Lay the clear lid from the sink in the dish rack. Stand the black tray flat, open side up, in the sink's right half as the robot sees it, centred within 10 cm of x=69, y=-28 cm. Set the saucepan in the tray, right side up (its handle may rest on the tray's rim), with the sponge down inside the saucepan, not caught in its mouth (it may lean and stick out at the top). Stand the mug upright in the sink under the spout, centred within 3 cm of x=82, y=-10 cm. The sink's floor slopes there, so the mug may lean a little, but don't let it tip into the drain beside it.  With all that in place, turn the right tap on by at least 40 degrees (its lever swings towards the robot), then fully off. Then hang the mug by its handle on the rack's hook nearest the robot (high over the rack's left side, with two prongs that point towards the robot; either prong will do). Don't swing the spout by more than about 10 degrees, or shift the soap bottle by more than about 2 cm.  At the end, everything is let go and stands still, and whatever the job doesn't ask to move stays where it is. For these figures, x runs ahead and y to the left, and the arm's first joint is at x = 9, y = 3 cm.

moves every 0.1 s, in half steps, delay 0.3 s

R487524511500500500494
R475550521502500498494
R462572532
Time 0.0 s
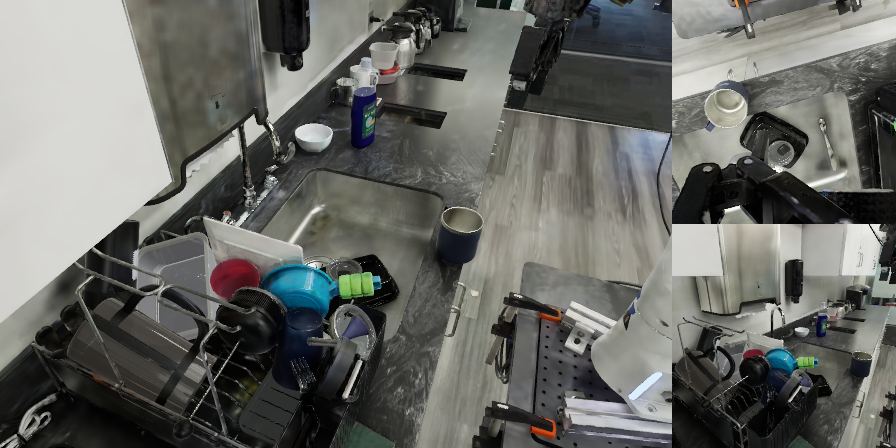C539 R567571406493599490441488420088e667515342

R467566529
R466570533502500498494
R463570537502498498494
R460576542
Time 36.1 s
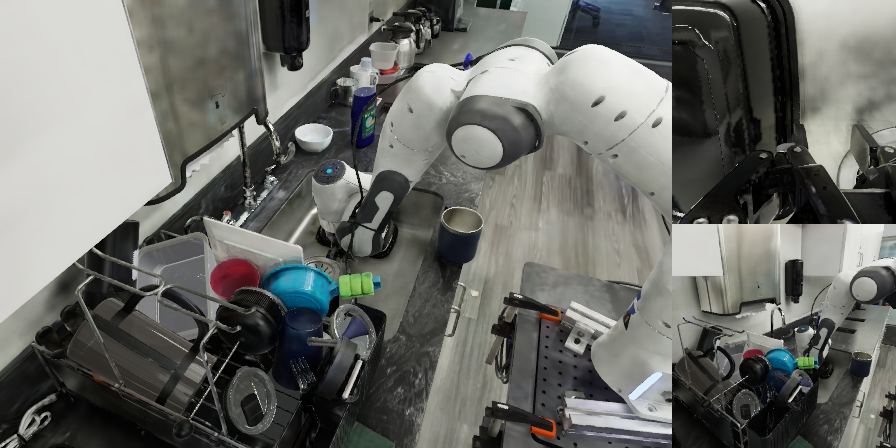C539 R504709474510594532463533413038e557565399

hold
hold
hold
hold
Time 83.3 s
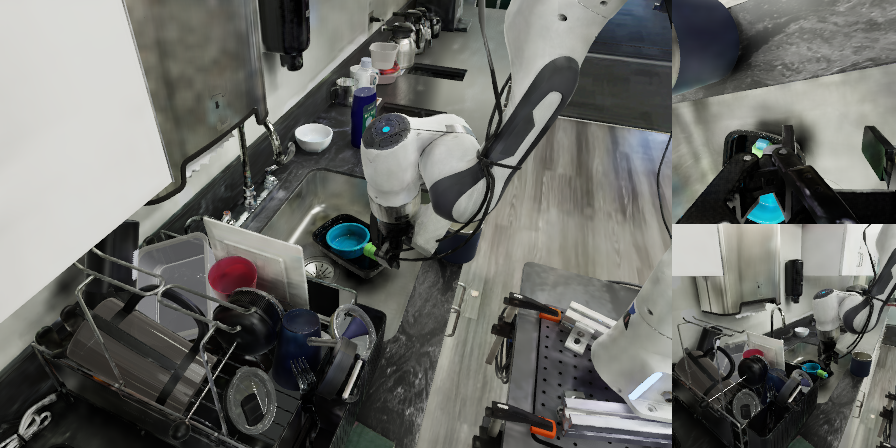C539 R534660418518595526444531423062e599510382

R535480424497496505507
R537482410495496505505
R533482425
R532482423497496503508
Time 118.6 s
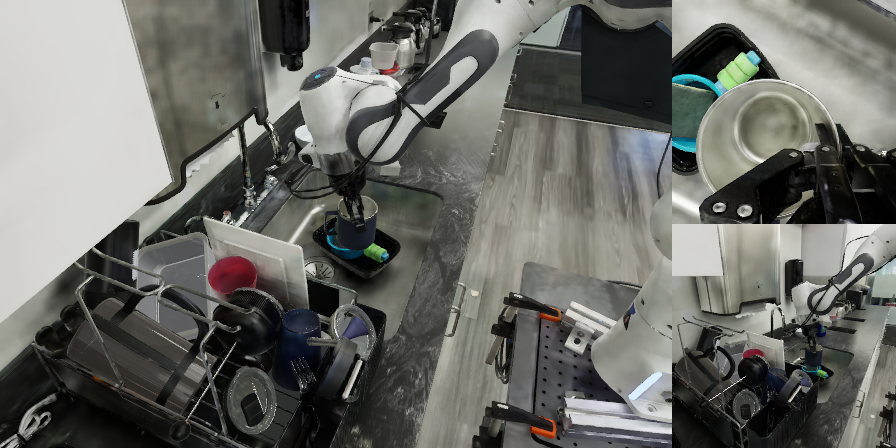C539 R513658439524597506515503401007e595529412

R466570525497444497493
R468572526496444499493
R462574524496444499493
R457576525496444499493
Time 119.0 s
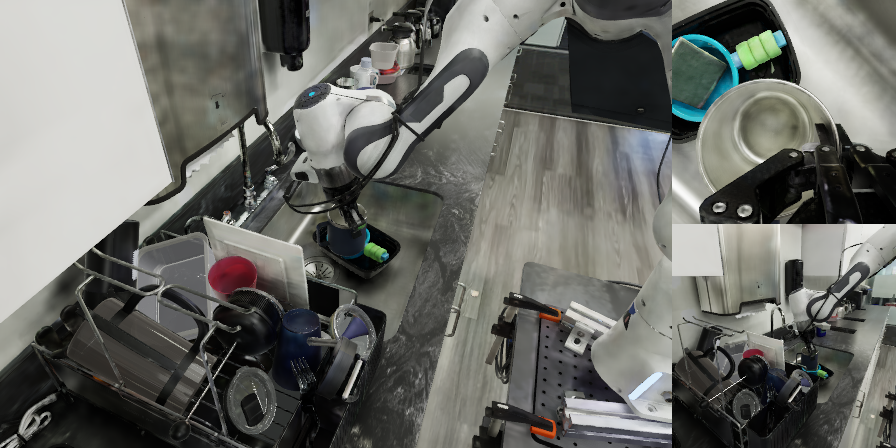C539 R510664442523597513542502409007e591533413

R442580528498444500493
R430582529500444502493
R418586529500448502493
R412588527501450504493
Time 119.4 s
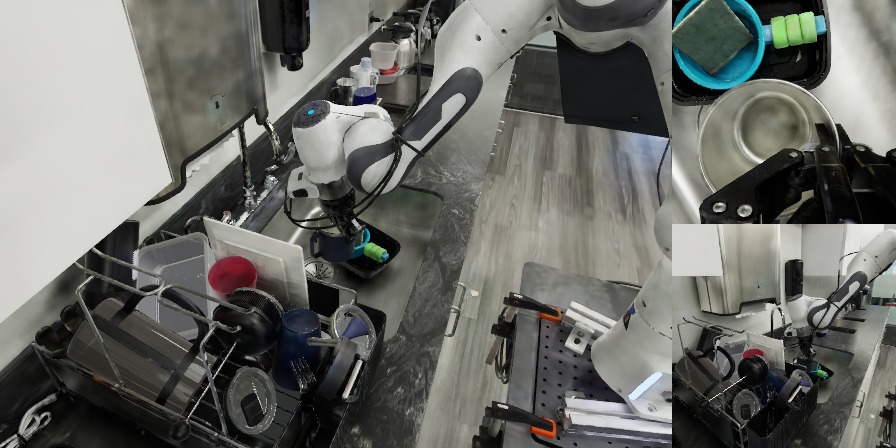C539 R505672445518596520568502427007e588539416

R423578524502462502493
R427576525502464502493
R433572524502468502493
R439568523502470502493
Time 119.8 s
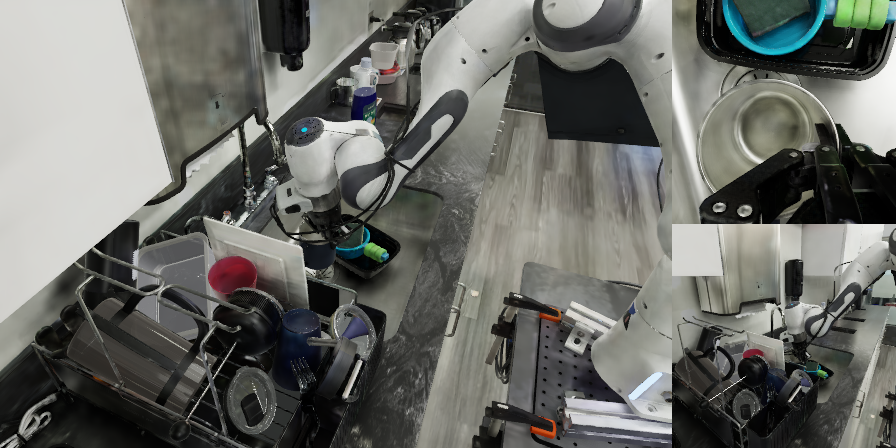C539 R496678448511596525583505444007e584546418

R448566521500474502493
R462566516500482500493
R470564514498490500493e466556496
R479562512498494500493e468550495
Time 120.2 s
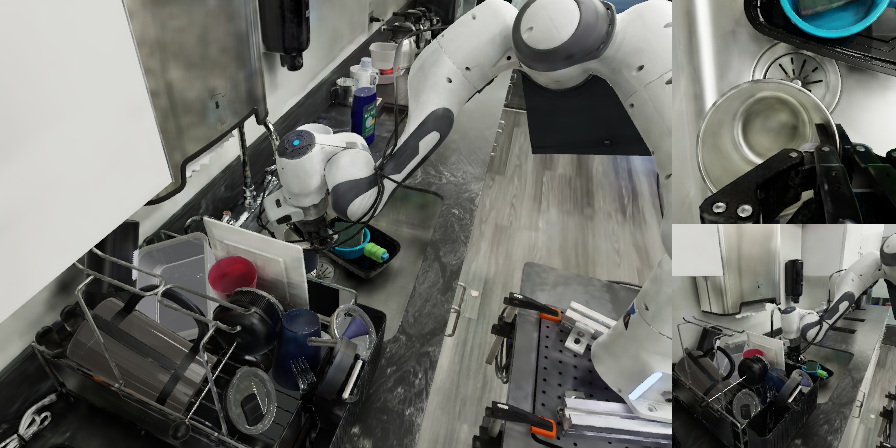C539 R486684451504596528591508459007e579553419

R484556509
R487552505
R489552504
R491554502
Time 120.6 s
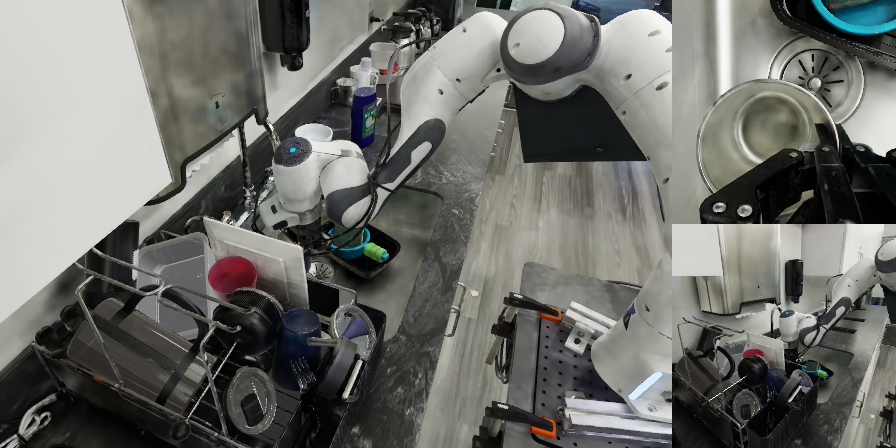C539 R483687452502596528592509463007e577557419

R493556503
R496552501
R496548501
R498542500
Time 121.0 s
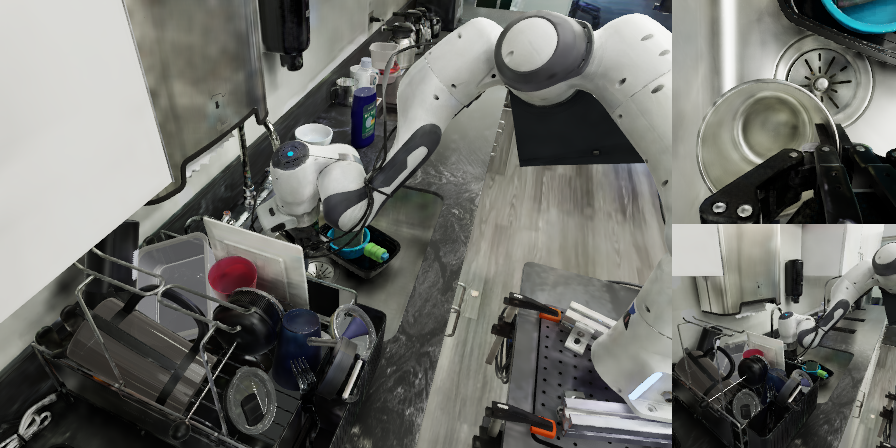C539 R481690453502596529593509463007e576559419

R498540500
R498538500
R500538498
R500536498
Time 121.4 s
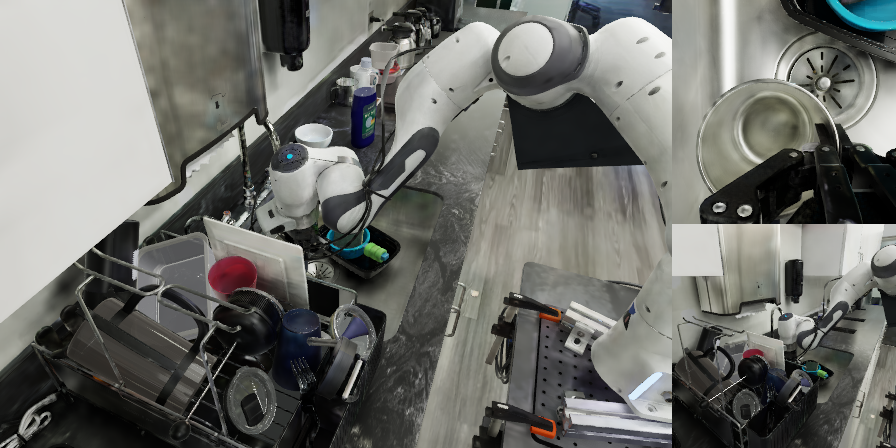C539 R481691453502596528593509463007e575561419

R499526496
R498514498
hold
R500494502
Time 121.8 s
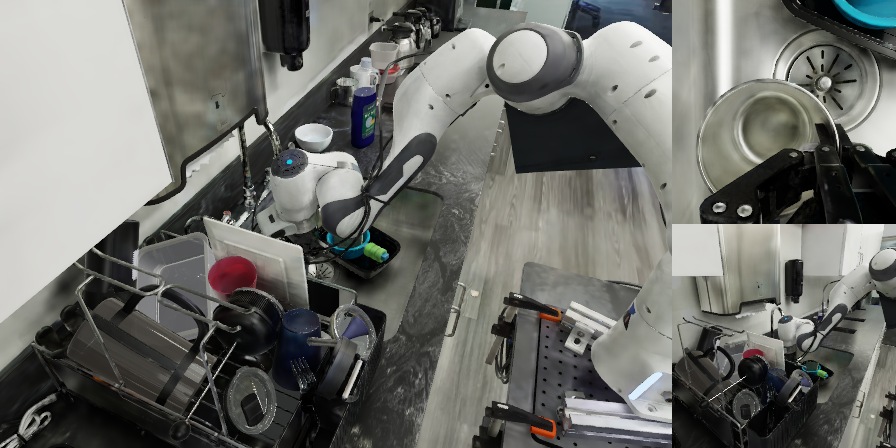C539 R481695453503596528593508464007e574563419

R502494500
R504496499
R505496497
R505496497
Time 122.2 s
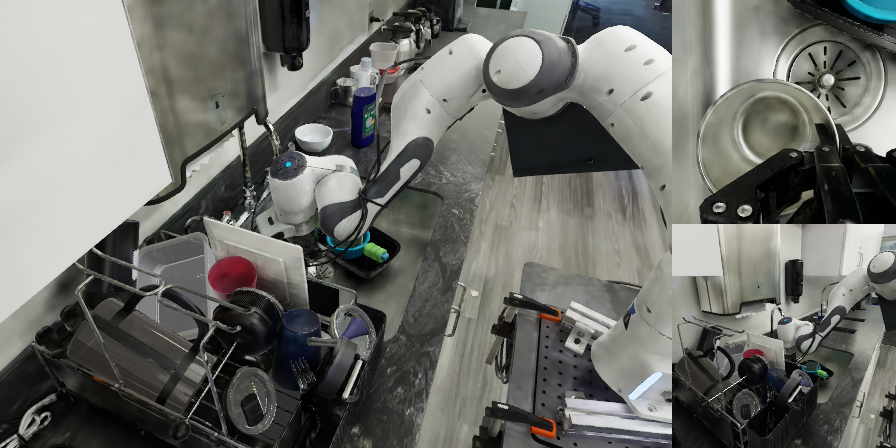C539 R480696453503596527593508464007e573565419

R505496497
R505496497
R505496497
R505496497
R505496497500500498533
R505496497500500498533
R505496497500500498531
R507500497500500498523
R507504495500500498514
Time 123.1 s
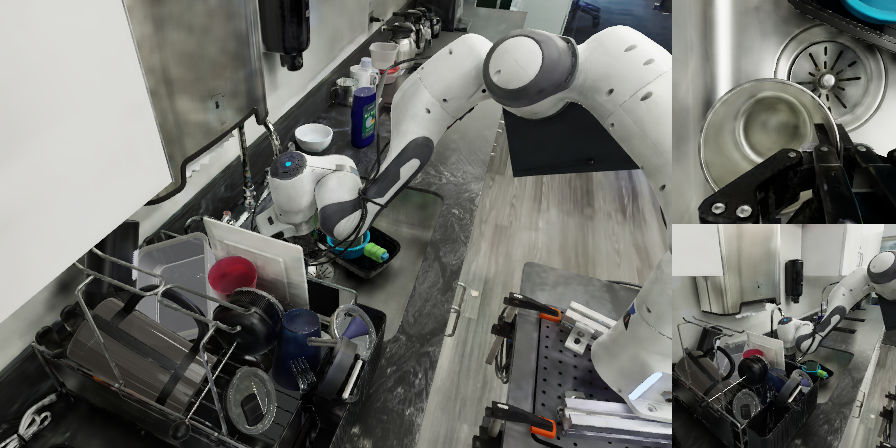C539 R480695454502596527593508464017e573565419

R507506497500502498505
R506506499
R503504503
R503504503
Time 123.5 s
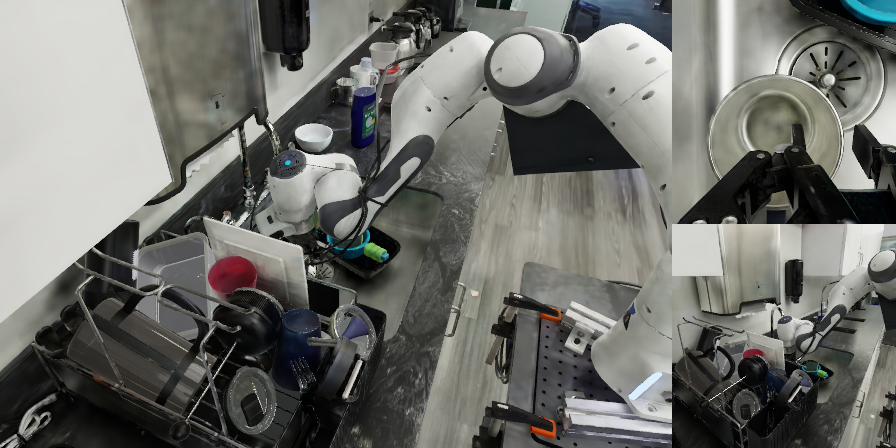C539 R480695453503596527593508464041e573564418

R502502502
R502502502
hold
hold
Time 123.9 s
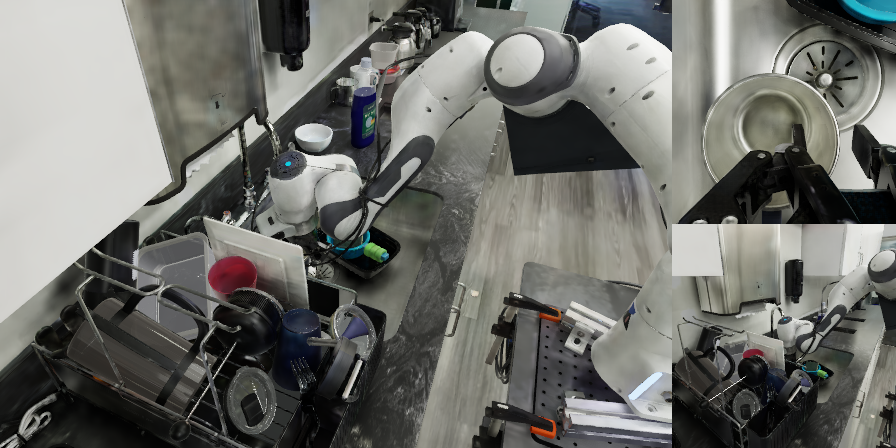C539 R481695453503596527593507464040e573564418

R503466497
R506430493
R528412514499502512500
R549404536499506524500
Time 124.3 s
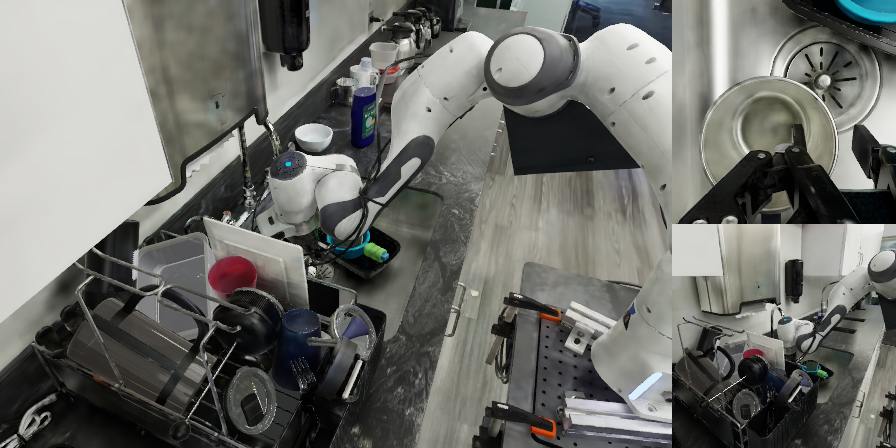C539 R481695453503596527593507463040e574563418

R570418555496508534500
R579434561496508538500
R576448556498506538500
R562452551500506539500
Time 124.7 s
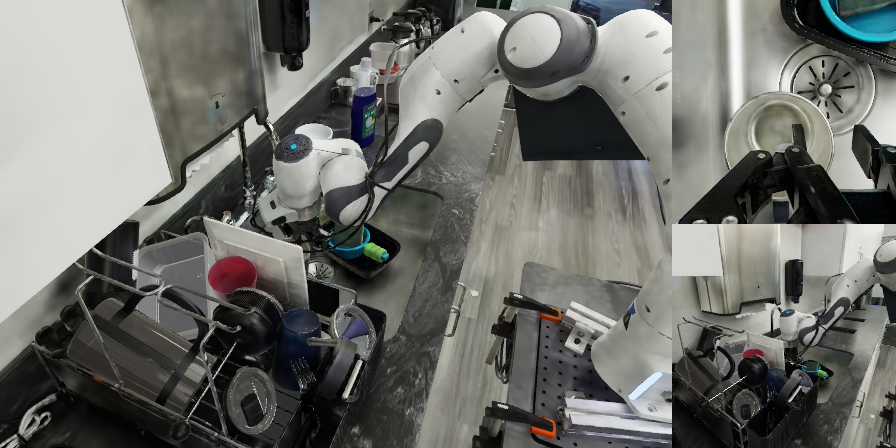C539 R483683458497596528590515460040e580555420

R548450550500506539500e566452509
R535450545500504535500e552460504
R519436562499506533500
R508424576495508532500
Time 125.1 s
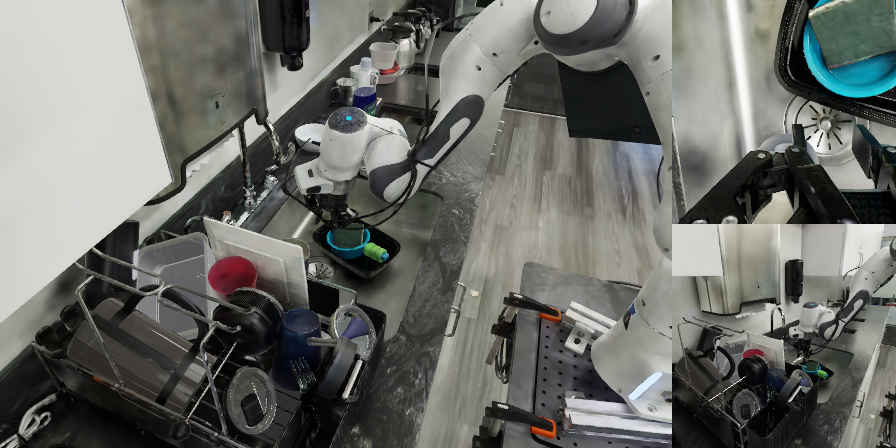C539 R494677469481594528583531454040e593546424

R490414592491510533500
R475408603489510532500
R458406614489508532500
R447408619488508534500
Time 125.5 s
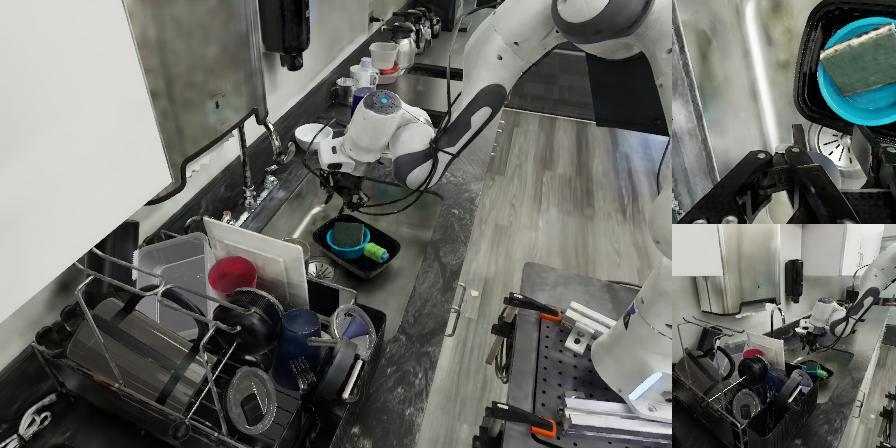C539 R498669481470591528575541447040e600543426

R442418622488508534500
R441424628488510534500
R431444616489510530500
R426460602490510528500
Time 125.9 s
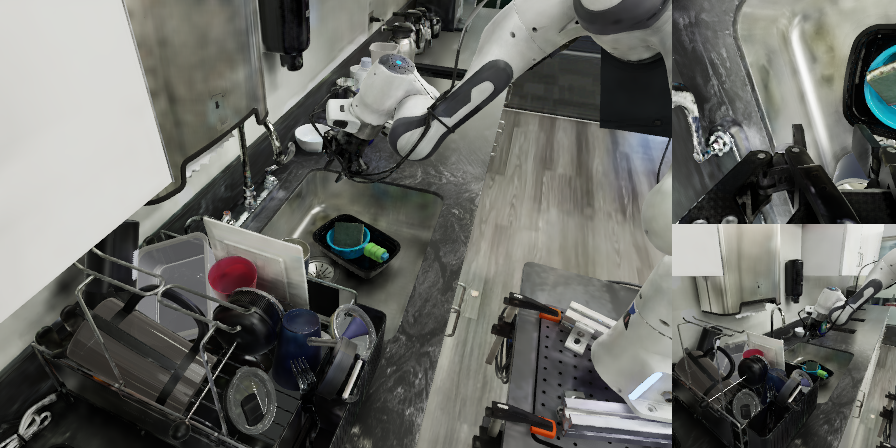C539 R495655494461588526565547440040e608545429

R426476584490508524500
R426490565491506521500
R431500554494504517500
R439504546495504513500
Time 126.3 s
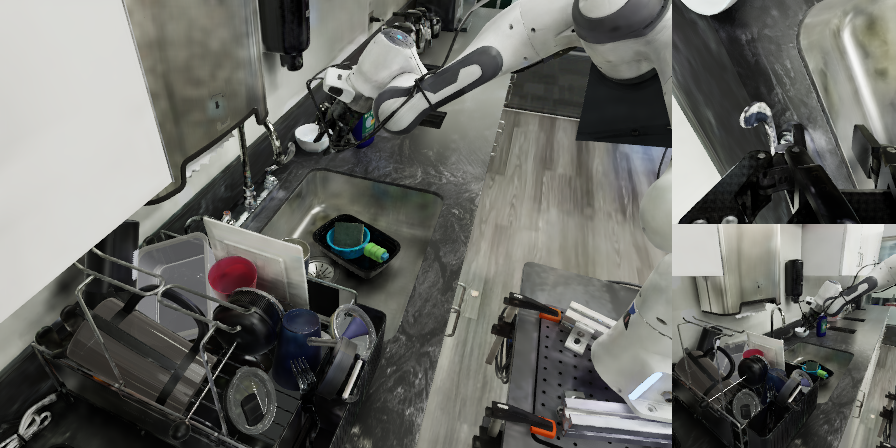C539 R486645509450583524553551433040e609553433

R448504542497502512500e456558504
R460504540498502510500
R470502541501502506500
R479504540
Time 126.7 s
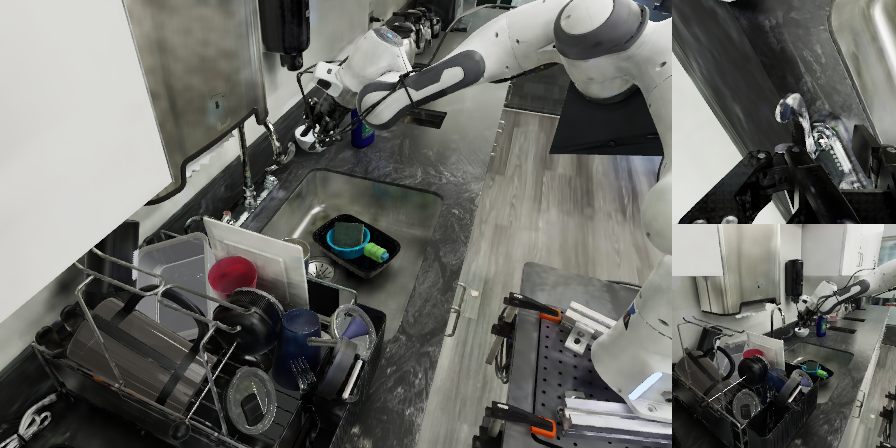C539 R478645512446581523548552429040e605560435

R481504539503502505500
R482504537
R483506537501502504500
R490506535
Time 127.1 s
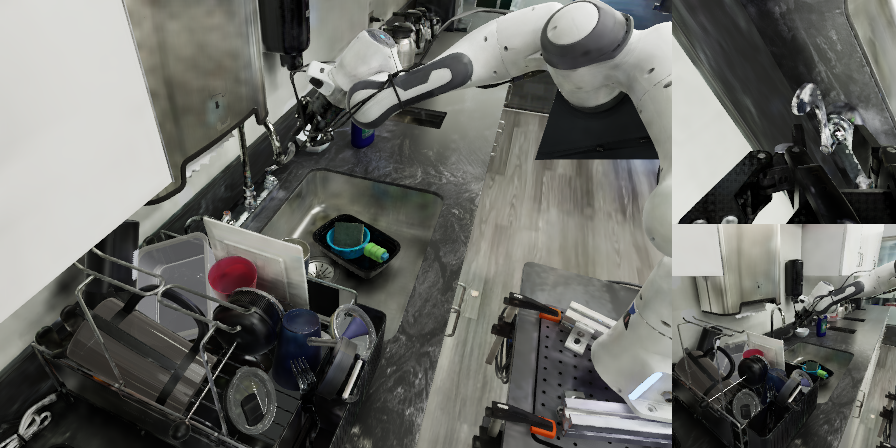C539 R473644513444580522546552428040e600564434

R495506534
R501506531
R504506530
R504506528
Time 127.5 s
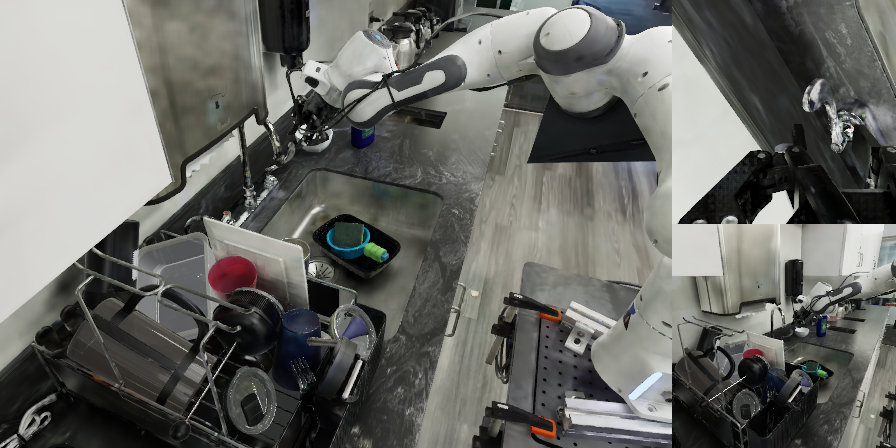C539 R471644514443579522544552427040e598566434

R504504528
R503504523
R501504515
R499502506
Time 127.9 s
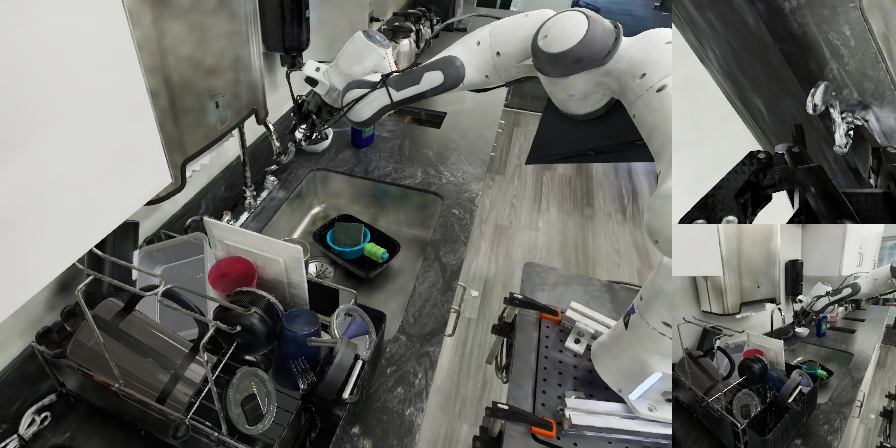C539 R471645516443579523544552427040e598567434

hold
R497498497
R498496498
hold
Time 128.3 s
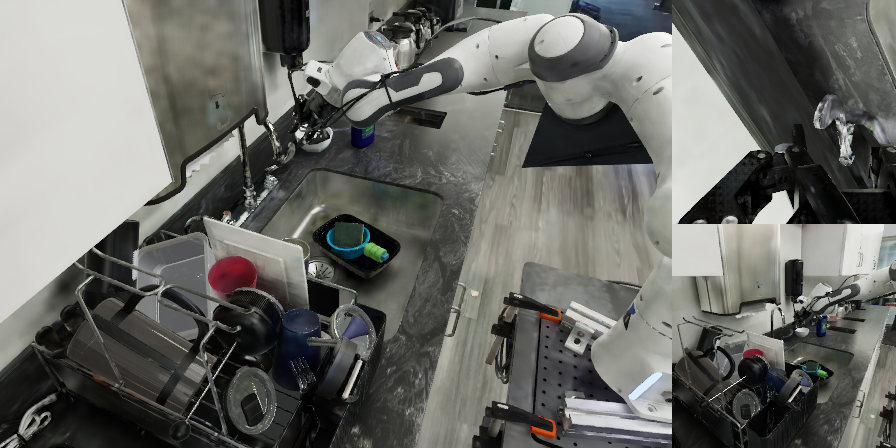C539 R471645518443579523544553428040e597569434

hold
hold
hold
hold
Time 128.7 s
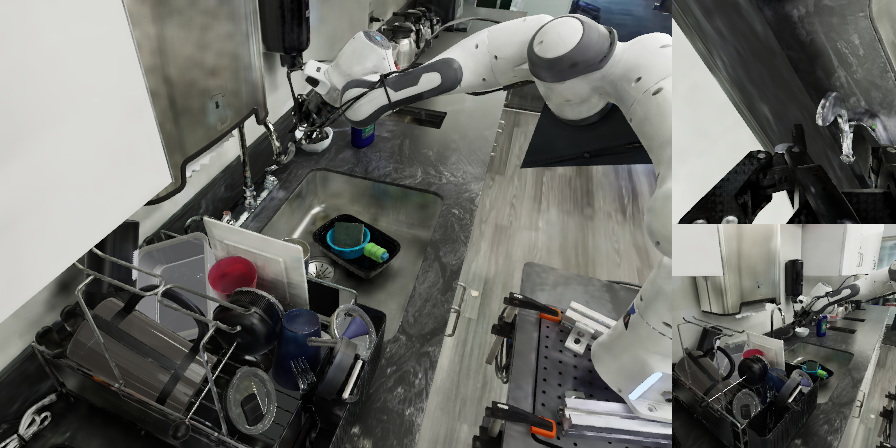C539 R470645518443579523544553428040e597570434

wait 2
R493520503
R482538508
R473554512
R464562516
R466554515502502502500
R473544512500504502500
R491526504495512505500
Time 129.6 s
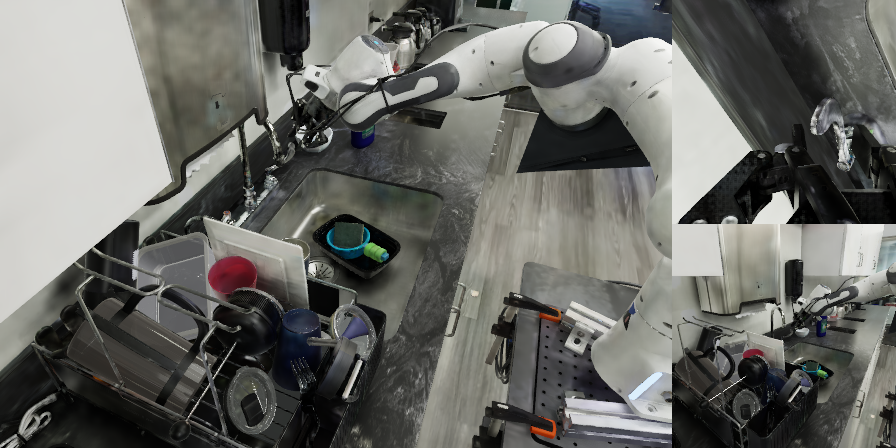C539 R469651519443579522545552427040e595573434

R505512497490520506500
R516502483484530507500
R525502471479536510500
R530502456475540509500
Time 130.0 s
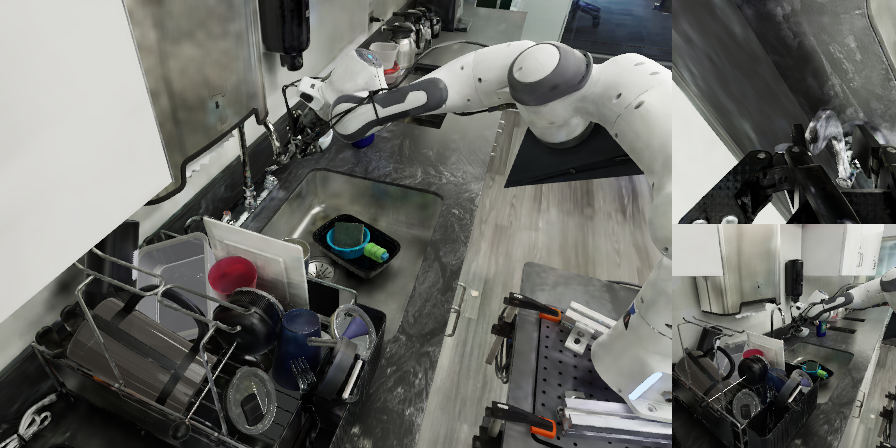C539 R466656519442579521541551424040e591579433

R537502443472542508500
R538504433470542508500
R537504424468542507500
R532506421468540507500
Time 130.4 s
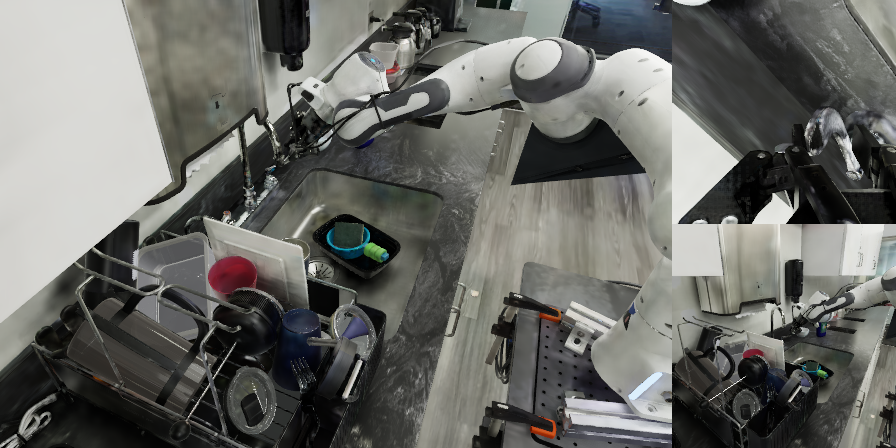C539 R467656517441577523526545415040e593576433

R527506424472536506500
R522506429476530505500
R519506445483520502500
R515506452485518501500
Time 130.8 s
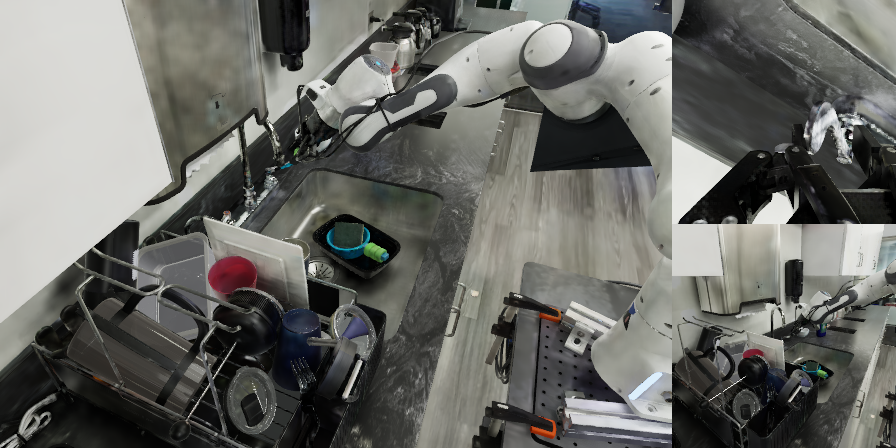C539 R470655510442578524503531405040e595568433

R514504458487518501500
R511504459489518504500
R509502461489518504500
R509502461489518502500
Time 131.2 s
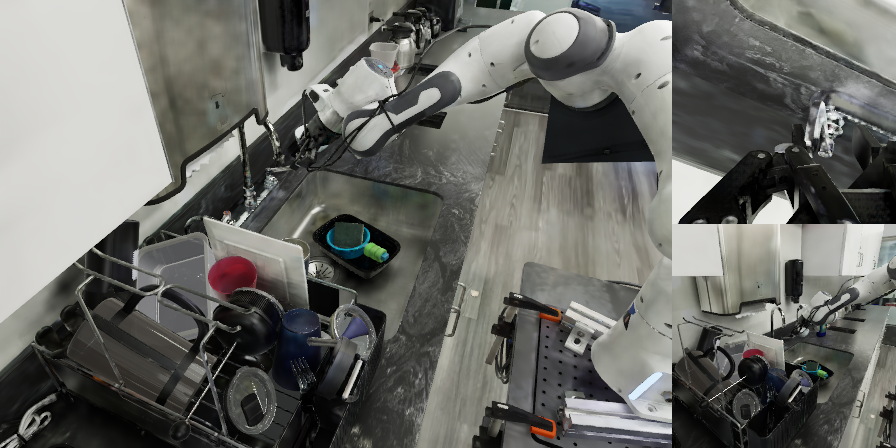C539 R470656505442578522494523403040e596564432

R508500465491516502500e486458480
R509498471496512501500
R509498477498508500500
R510496482500506498500
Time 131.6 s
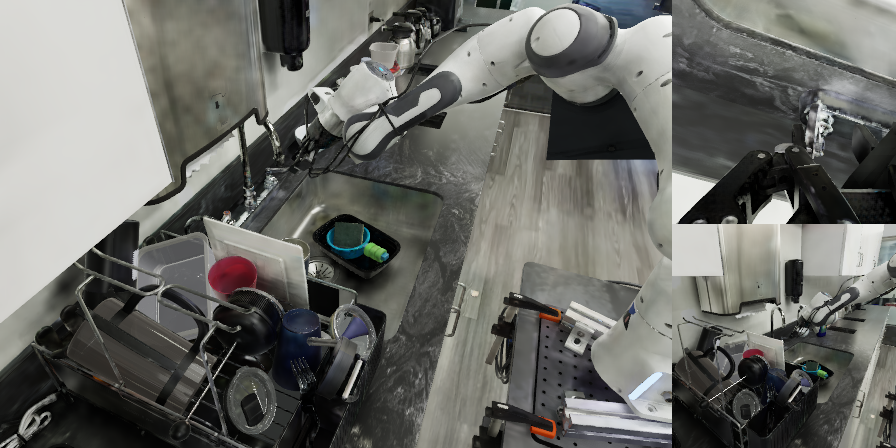C539 R470656502442578522487517402040e595562432

R510496484
R511496486
R509496486
R508496490
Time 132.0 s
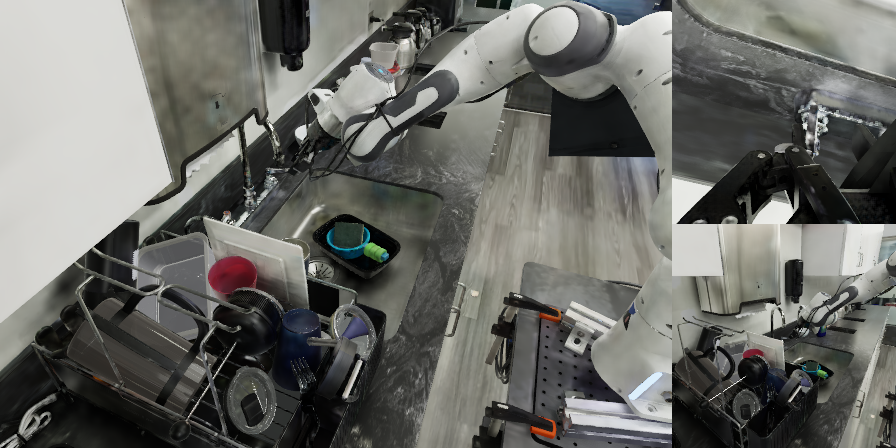C539 R470656501442579522485516402040e594560431

R506496493
R503498497
hold
R496500501
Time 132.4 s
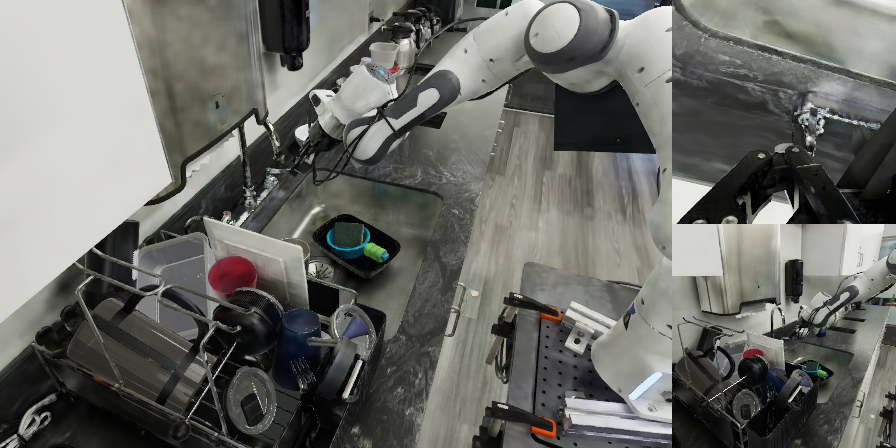C539 R471656499443579523483517403040e593557430

R495502503
R495502503
R495502503
R495502503
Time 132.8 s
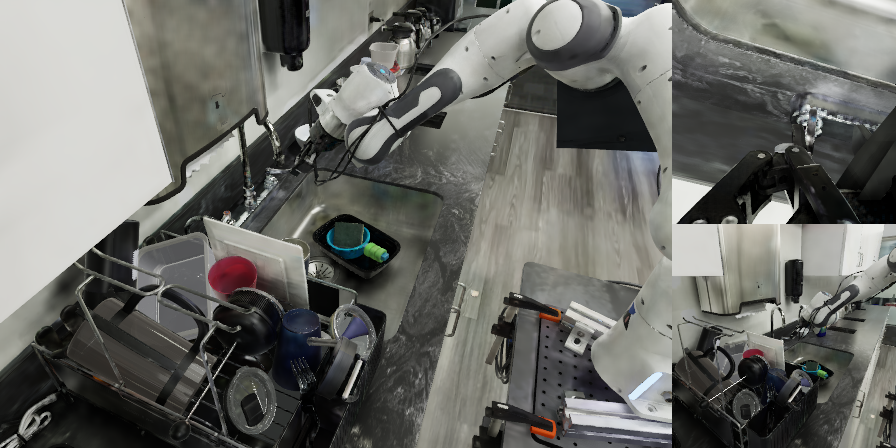C539 R472656499444579524483517403040e594556429

R495502503
R495502503
R495502503
R503504515506490499500
R510506529513480495500
R513508542520472494500
R513508550522468493500
R511510554523468491500
R505508552521468490500
R499508551521470490500
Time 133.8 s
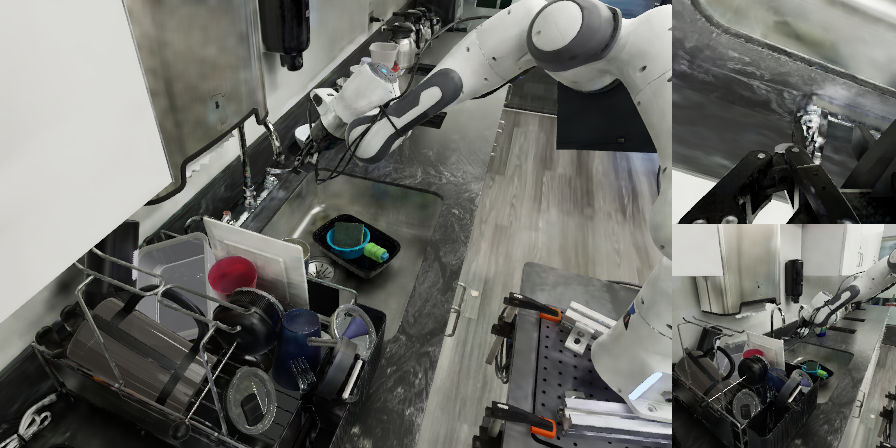C539 R473656502443578524493525403040e595558430

R495506550519470490500
R493506550519472490500
R493504552518474492500
R492504554520476492500
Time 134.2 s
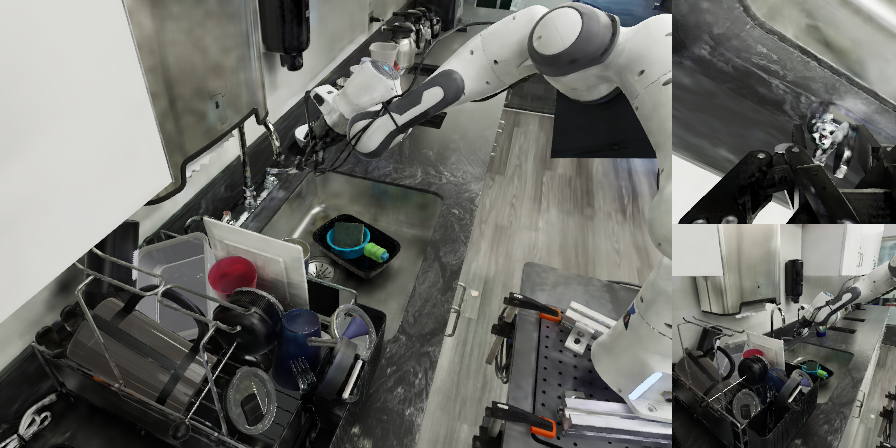C539 R474656506442578523506533406040e597562432

R492504554520476494500
R491506551518478494500
R491506547516480493500
R490506547516480493500
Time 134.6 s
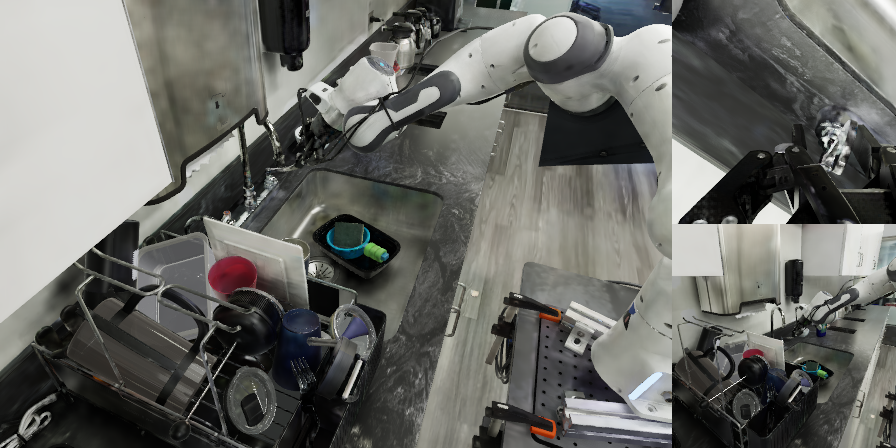C539 R472656511442579523521541411040e596567433

R490506545516480493500
R488506544516482491500
R488506543516482491500
R487506540516484493500
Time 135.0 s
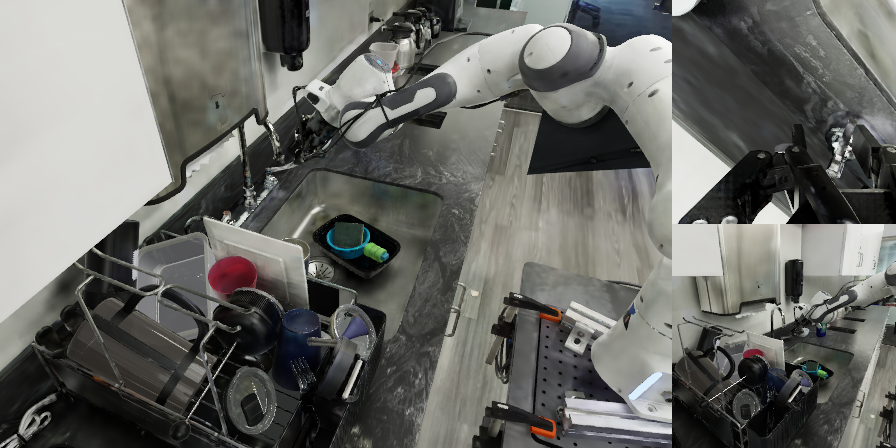C539 R470656514442578522529545416040e595572434

R490508537513488495500
R490508535511490496500
R493508531509492496500
R493508529508492494500
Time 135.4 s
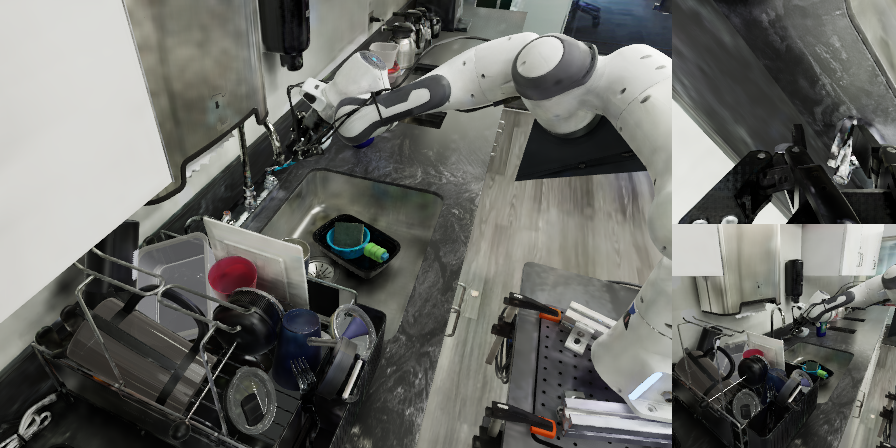C539 R468656518442578522538550422040e592576433

R494508527508492494500
R494510527507494495500
R494510527507494495500
R497510524505496497500
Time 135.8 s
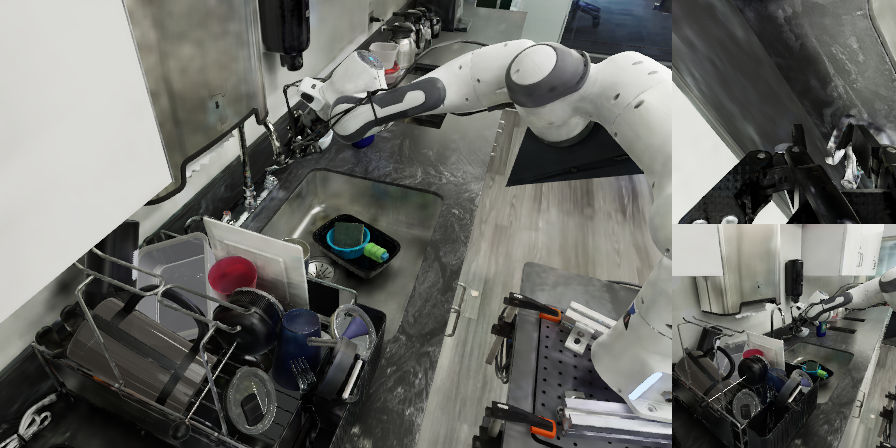C539 R466656520442578522542552426040e590579432

R501510521505496497500
R504510519
R507510516
R509510516
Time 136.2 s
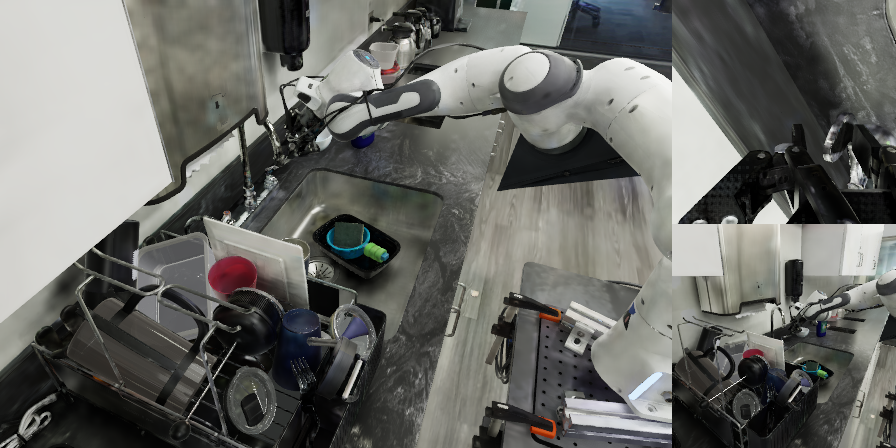C539 R464656521442578523544554428040e588582431

R509510516
R509510516
R509510516
R509510516
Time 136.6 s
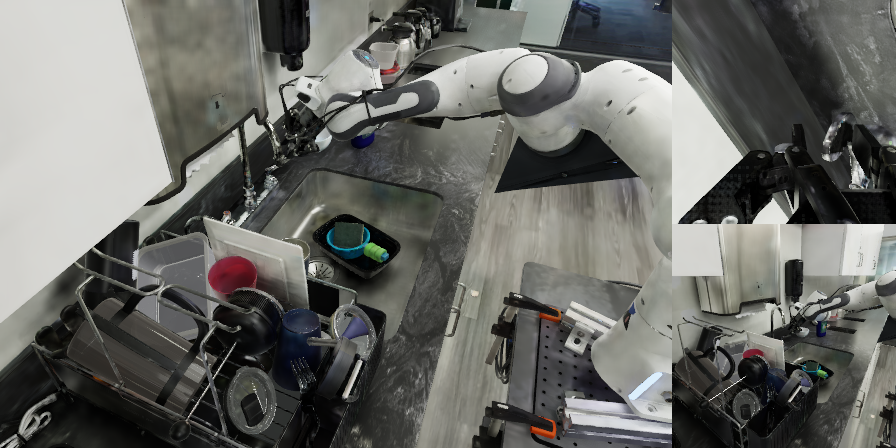C539 R464656521441578522544554428040e587583431

R509510516
R509510516
R509510516
R509510516
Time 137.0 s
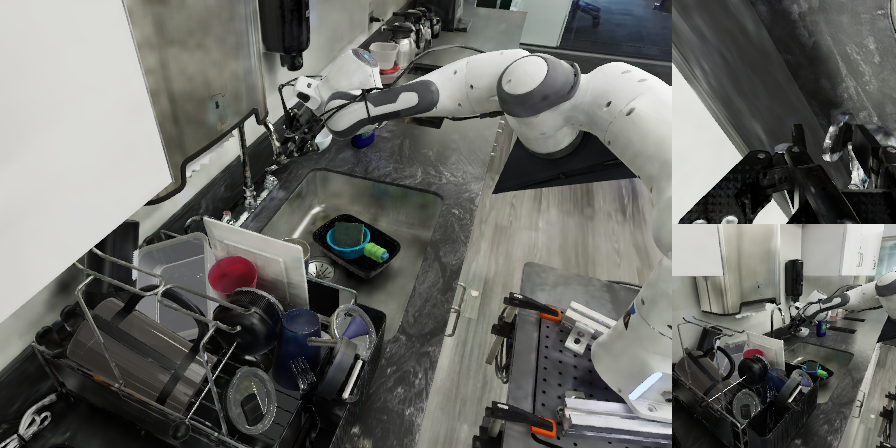C539 R464656521442578521545553428040e587583431

R515508505
R522508495
R527500490
R532490485
R541462481
R550432478
R560426468495510495500
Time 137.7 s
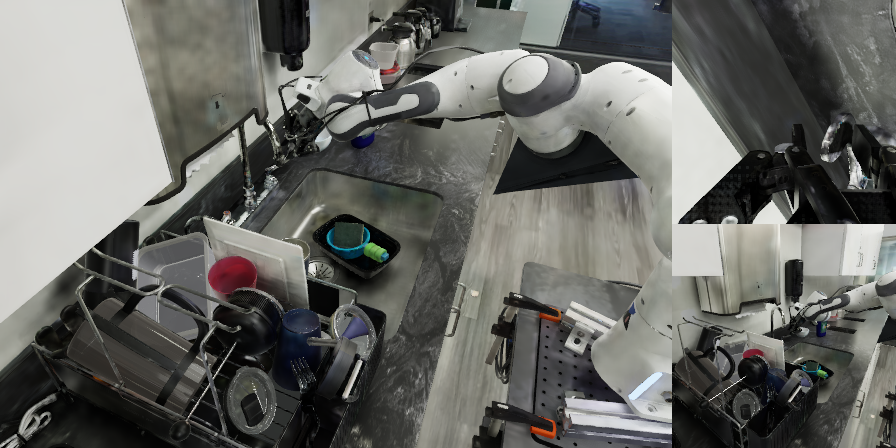C539 R464657520441578522545555429040e588582432

R567434456491514494500
R576468437483526492500
R584500425477536491500
R590524418474542490500
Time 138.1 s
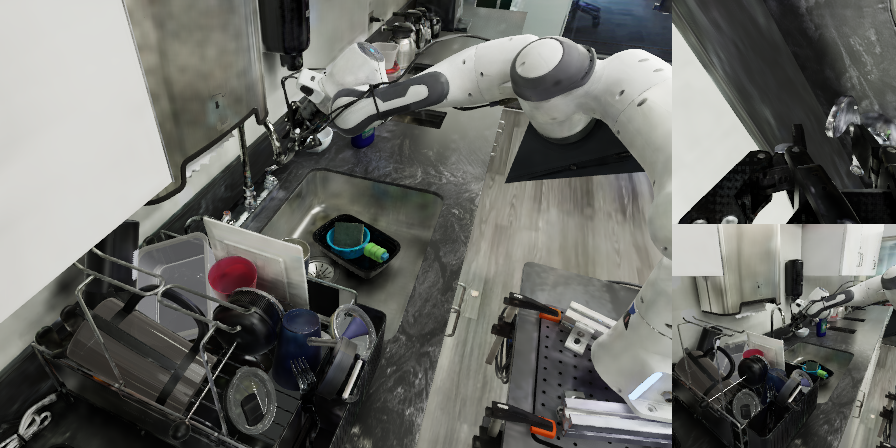C539 R466647519440577523542555428040e593574433

R595532415472546490500
R599530416471548491500
R600526418473550492500
R594526417473550492500
